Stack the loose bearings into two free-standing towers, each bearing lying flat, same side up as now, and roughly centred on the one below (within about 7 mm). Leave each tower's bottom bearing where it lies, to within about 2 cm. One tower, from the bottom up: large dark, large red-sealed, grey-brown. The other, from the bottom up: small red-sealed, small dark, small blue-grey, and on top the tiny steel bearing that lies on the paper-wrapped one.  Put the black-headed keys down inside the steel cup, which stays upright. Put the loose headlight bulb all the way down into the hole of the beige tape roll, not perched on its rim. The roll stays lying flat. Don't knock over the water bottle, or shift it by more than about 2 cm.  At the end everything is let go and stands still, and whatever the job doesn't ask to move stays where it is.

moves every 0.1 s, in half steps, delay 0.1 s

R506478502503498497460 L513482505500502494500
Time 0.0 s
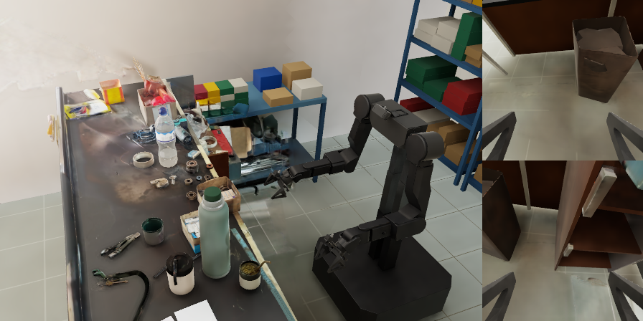C534 R537876726419555480466482592099e644850773 L588874594426553459462518591099e700850634

R510458502507496494460 L526462506501502487500
R510420502508492497460 L538430507501504487500
R514406503509490495480 L552420505500506483500
R514386501510486496500 L560404507497508480500
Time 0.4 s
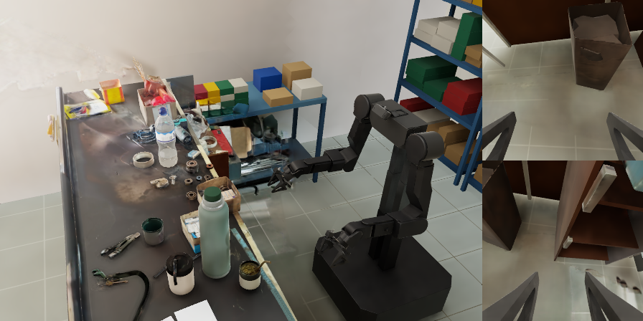C534 R540871727425563482462481591046e643850776 L594869598433564463467518593099e702850632

R515372500511484494500 L565394509500508478500
R511358500512484498500 L569384506499508480500
R513356501512484498500 L569384506500508478500
R517364500510484496500 L567384505500508478500
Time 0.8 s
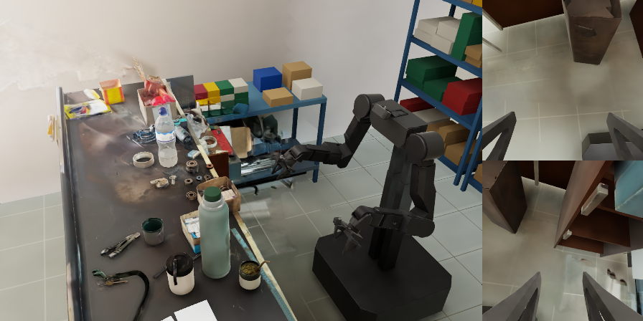C534 R546851728435574481451478584044e634845782 L608853603447580472478519596099e706844622

R514364501510484496500 L559378504498510482500
R516364504510484496500 L561376505490520477500
R517366507512484496500e313220699 L579388512492522467500e482168263
R522374532530478495500e344196660 L589386514494520465500e482206357
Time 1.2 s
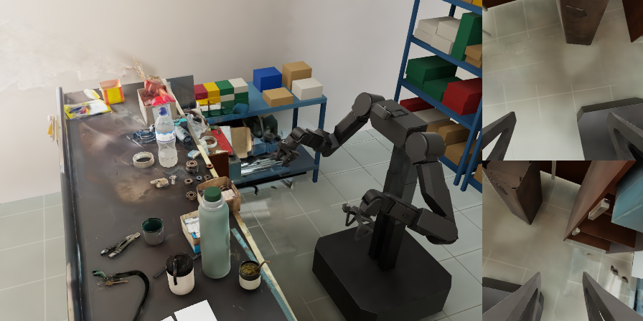C534 R550828726447581476440484579044e615828793 L620834606459589481486514598099e708814587

R528376522526478493500e401238581 L586390517499518470500
R528380505517478494500 L571392517501518477500
R533390498513478490500 L567400520504516478500
R523384507512482492500 L567396511504512480500
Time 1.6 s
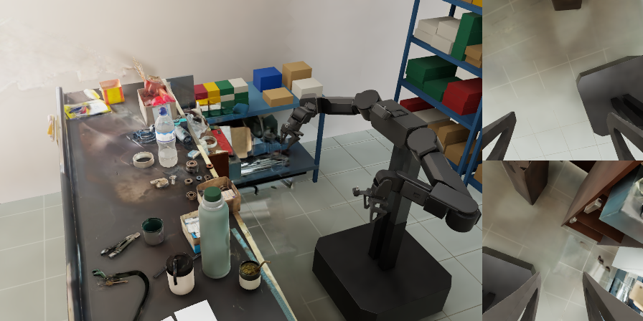C534 R556804729459589481428481566044e595778813 L636814611479597491502510599099e707768570

R521380513510482491500 L571398511504512478500
R517382511509484493500 L577396513508512475500e571356537
R515388512508486490500 L588386518514514471500e587344552
R515386512508484490500 L577412513511508478500e577380544
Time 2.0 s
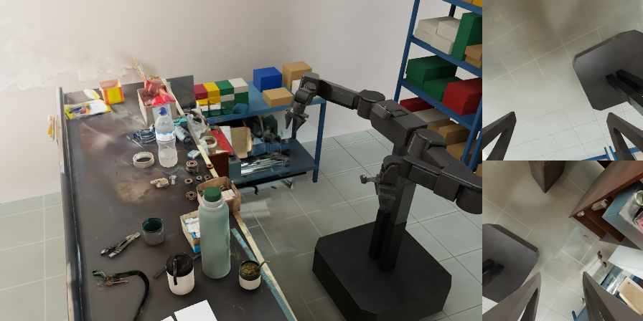C534 R562782730471594481417485554044e595749815 L646800614492600496513505599099e713746572

R508422512504492489500e530394501 L555420507508502486500e565408537
R482432508500502511500e522424500 L532434502505498493500e546434525
R497492503 L510454496e522456511
R504498500 L501466496
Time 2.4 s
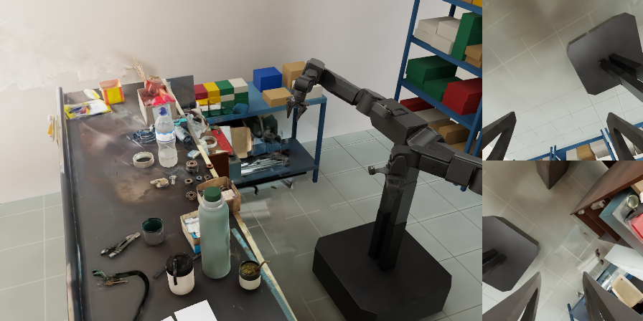C534 R563770732475595482415487550044e600734815 L654790616499600500516500599099e722734577

R516446498503490493500e510444496 L501474498
R518448498503490493500e512438496 L499470497
R493450497500500506500 L499470497
R498482499 L499470497
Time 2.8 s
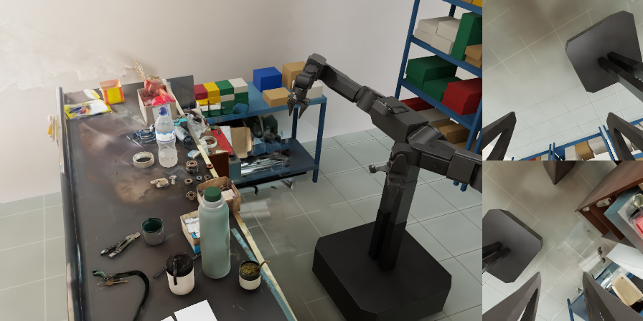C534 R566767732480596482412490547044e602728815 L655787616501600501515499599099e722731577

R501490498e506454496 L499468497
R501492496e509448495 L499468497
R515444500505490493500 L503478499
R517442496500488494500 L501474498
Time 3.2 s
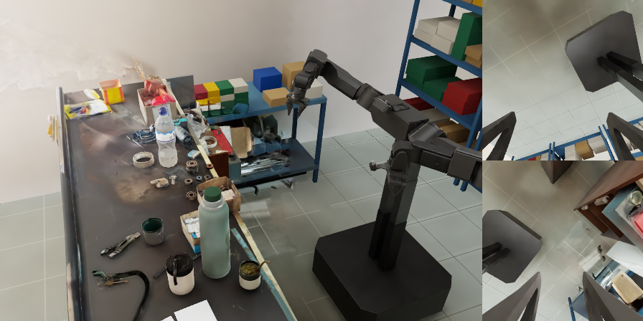C534 R566766733482597484412491546044e603722815 L654784616500600501515499599099e722727577

R493454495495498502500e514444497 L506470502e504474501
R492474499e514444497 L504466501
R495484502 L500468500
R497494501 L499468497
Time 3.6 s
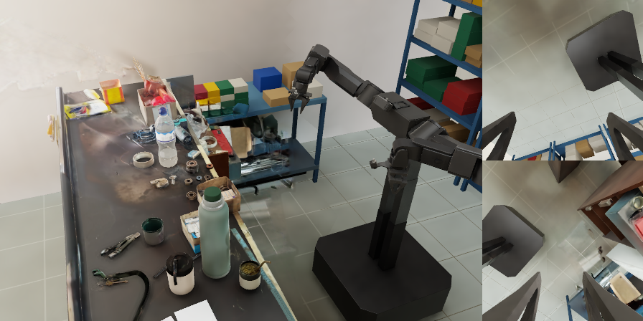C534 R567760732484597483410493543044e605715814 L655782616501600501515499599099e722724577

R508454501502494494500e511446494 L503476499
R510458502503494493500e513446494 L503472499
R492462499 L502470501
R492488503 L502470501
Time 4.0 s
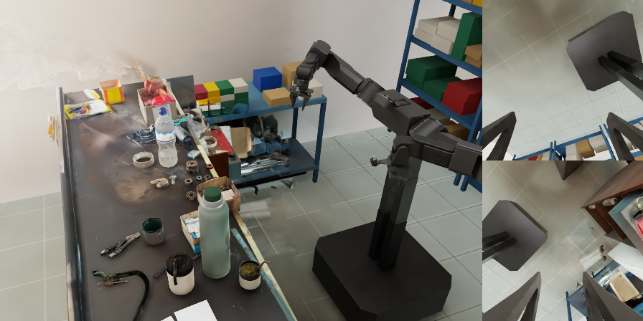C534 R569756732487598483408495540044e605710813 L655779616501600500515500599099e722722577

R495494502 L502466501
R505468504500496496500e507460498 L506474502
R507472505500494494500e507460498 L506476502
R497474503 L506474502
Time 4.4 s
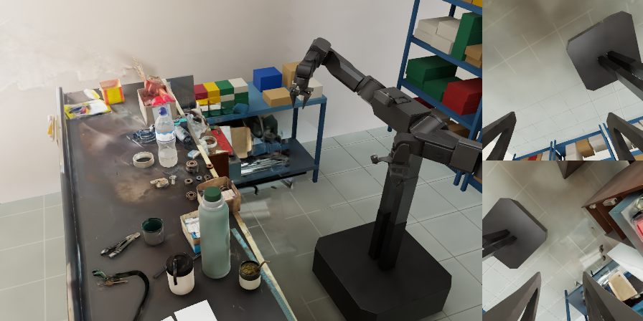C534 R570754732489598484407496538044e605706813 L655776616501600500515500599099e722718577

R493486502 L502472501
R497490503 L502472501
R497494503 L502468501
R507468503500496494500 L506478502
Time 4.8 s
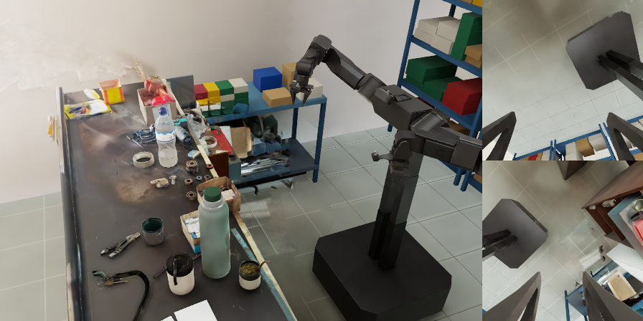C534 R569751732488598483407496538044e606703813 L655773616501600500515500599099e722716577

R509472504501496492500e503466499 L506478500
R497476501 L506474500
R493486502 L504474501
R496488500e501470498 L502472501
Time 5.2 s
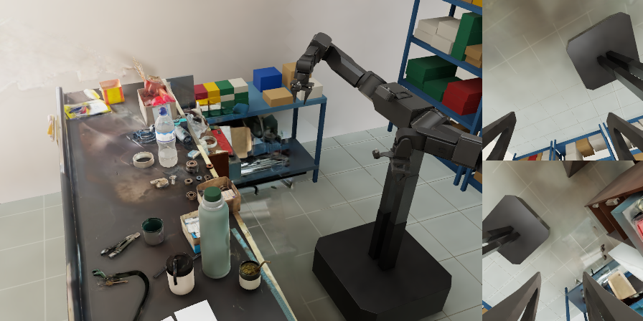C534 R570748732492598484407498536044e606700813 L655770616500600500515500599099e722713577

R497494501 L502470501
R502480505501500496500 L504476501
R505482504 L506478502
R502484501 L506476502
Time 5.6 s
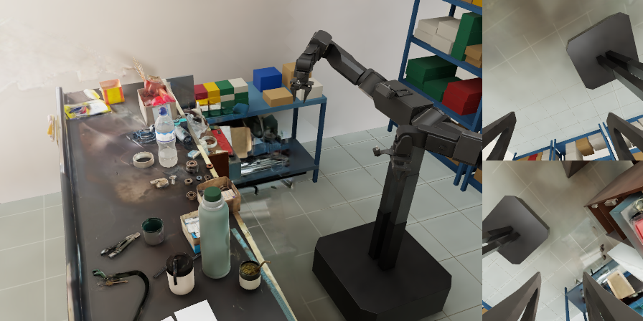C534 R570747733492598484406498535044e606697813 L655767616500600500515500599099e722710577

R500490500 L504476501
R500496500 L503476499
L504476500
R507484503500496494500 L506478502
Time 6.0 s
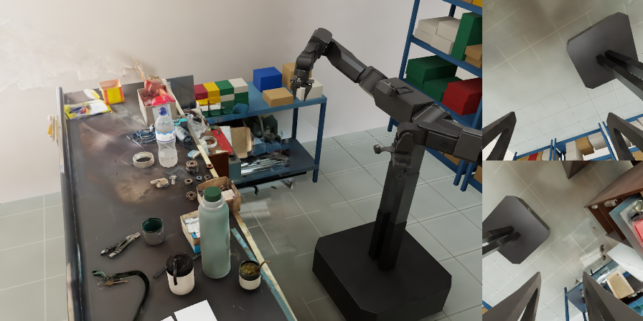C534 R570745732492598484406498535044e605694813 L656764617500600500515500599099e722707577

R507482505500498494500 L506476502
R499482502 L507476503
R497488503 L506474502
R499494504 L504470500
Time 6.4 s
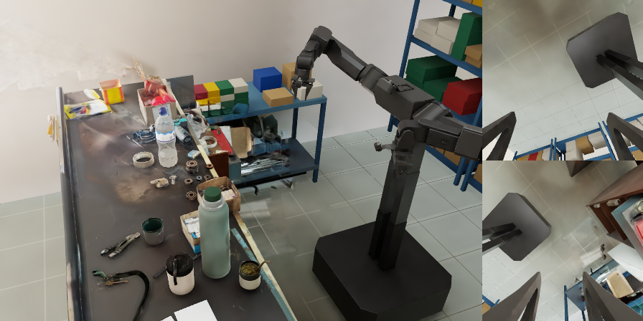C534 R571743732494599484406499533044e605691813 L656762617500600500515500599099e722705577

R499498504 L501480503503500510500
R500500504 L498492506504502517500
L495502507504502523500
L495506507502502522500
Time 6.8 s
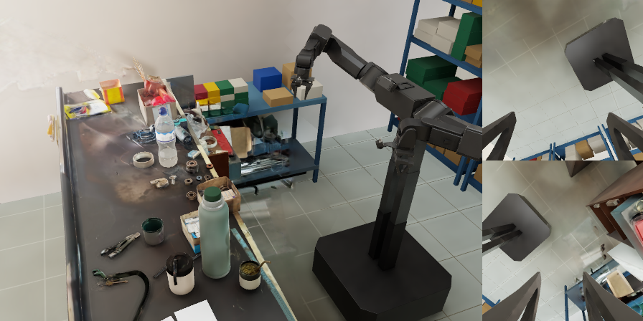C534 R571742732494599484406500533044e605690813 L656760617495600502516499599099e725706577

L500502506501500513500
L501498503500500506500
L498494499e505510498
L498494499
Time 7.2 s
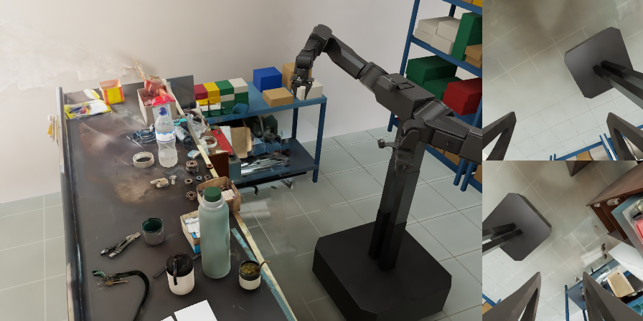C534 R571743733494599484406500534044e605690813 L655761618488599503517499599099e728710576

hold
R502496501
R502496501
R501496498
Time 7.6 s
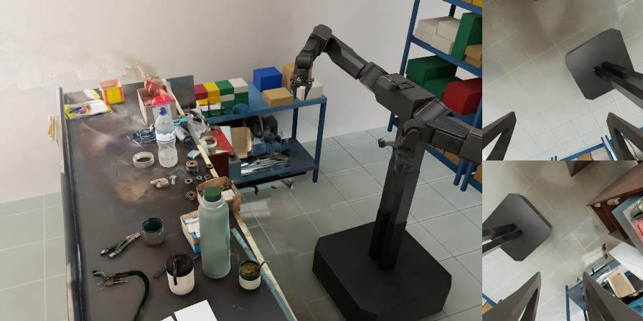C534 R571744733495599484406500534044e605690813 L655761618487599503517500599099e728711576

hold
L498496499
hold
hold
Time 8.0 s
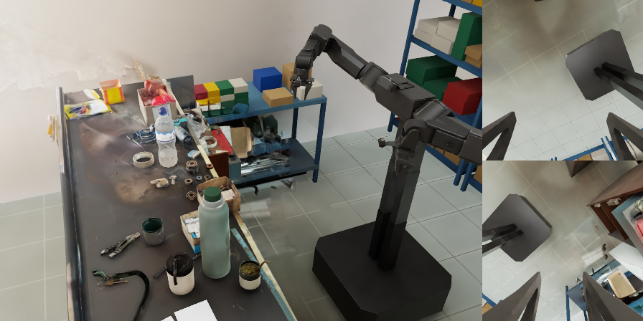C534 R571743733495599484406500534044e605690813 L655761618487599502517500599099e728711576

hold
hold
hold
hold
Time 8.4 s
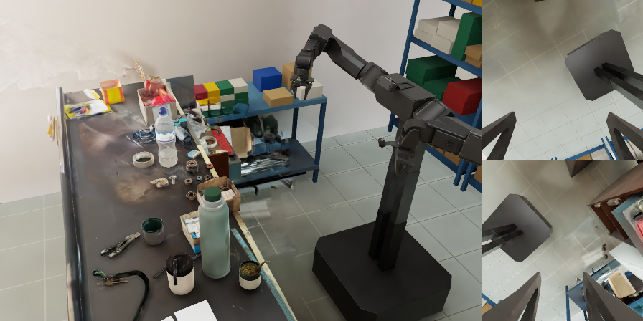C534 R571743733495599484406500534044e605690813 L655761618487599502517500599099e728711576

hold
B505501501
B510502502
B515503502
B518504501
B520505501
B520505501
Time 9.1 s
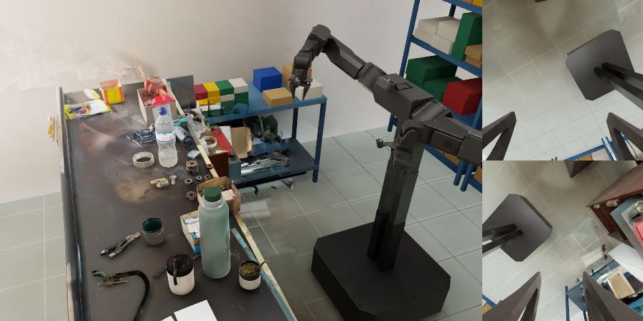C534 R568743731495599484406500534044e602690812 L653761617487599502517500599099e726711575

B520505501
B520505501
B520505501
B520505501
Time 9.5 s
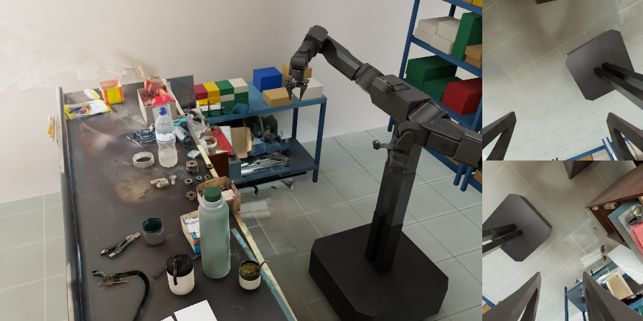C534 R565743729495599484406500534044e599690809 L649761614487599502517500599099e722711572

B520505502
B520505502
B520505502
B520505502
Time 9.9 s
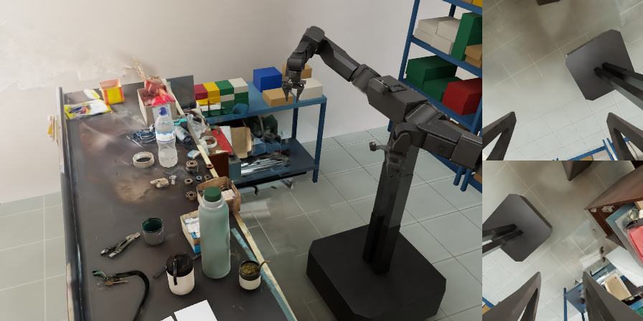C534 R560743726495599484406500534044e594690806 L645761611487599502517500599099e718711569

B520505501
B520505501
B520505502
B520505502
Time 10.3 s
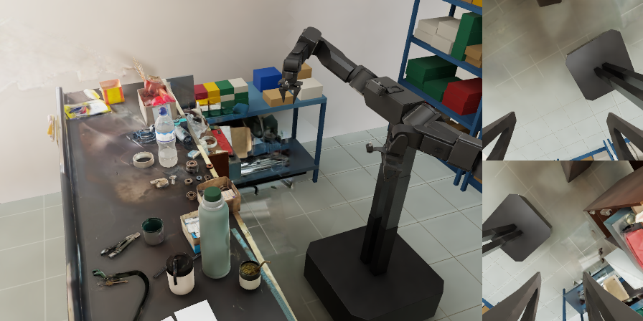C534 R556743723495599484406500534044e590690803 L641761609487599502517500599099e715711567

B520505502
B520506501
B520506501
B520506502
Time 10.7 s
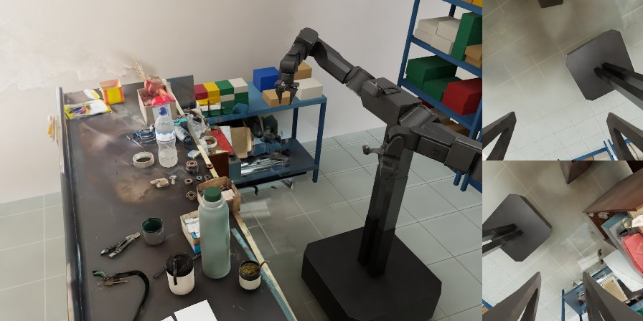C534 R552743719495599484406500533044e585690800 L637761605487599502516500599099e711711564

B520505502
B520505502
B520505502
B520505501
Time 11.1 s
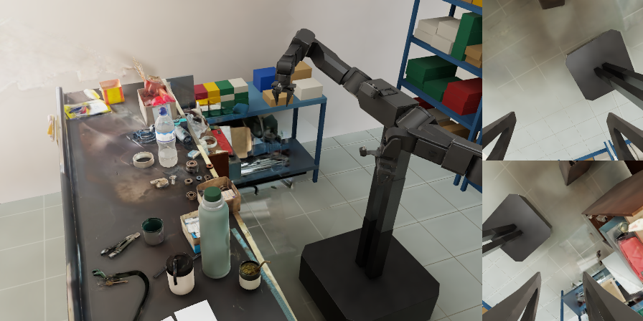C534 R548743716495599484406500533044e581690796 L633761602487599502516500599099e707711561

B520505501
B520505502
B520505502
B520505502
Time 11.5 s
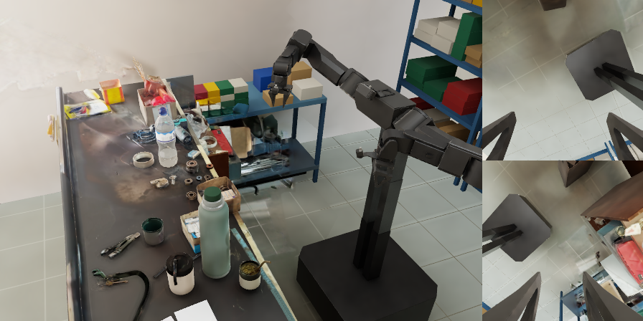C534 R544743713495599484406500533044e577690793 L630761599487599502516500599099e703711558

B520505502
B520505501
B520505501
B520505502
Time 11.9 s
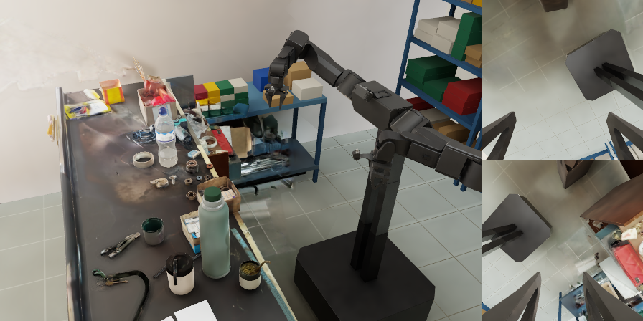C534 R539743710495599484405500533044e572690790 L626761596487599502515500599099e700711556

B520505502
B520505502
B520505502
B520505501
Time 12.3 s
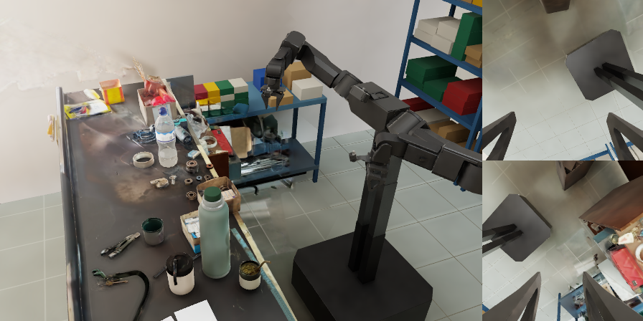C534 R536743707495599484405500532044e569690788 L623761594487599502515500599099e697711553

B519505501
B519505502
B519506502
B520506502
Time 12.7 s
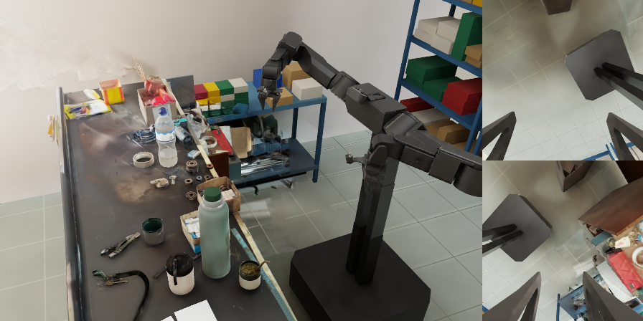C534 R531743703495599484405500532044e564690784 L618761591487599502515500599099e693711550

B520506502
B520505501
B520505501
B520505502
